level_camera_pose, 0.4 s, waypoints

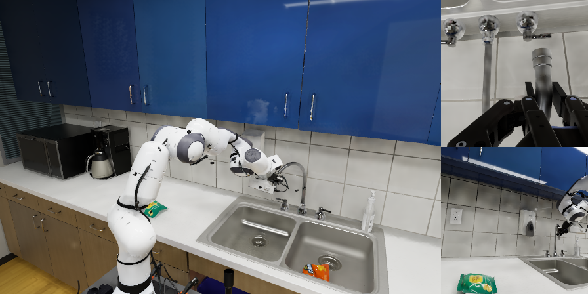R 292 595 1319, 45 64 62, -81 0 59, 25. Camera 837, 0 29 96, 100 0 0
R573649580545564562419500559025

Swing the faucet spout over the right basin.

R593649558551564557426500567025
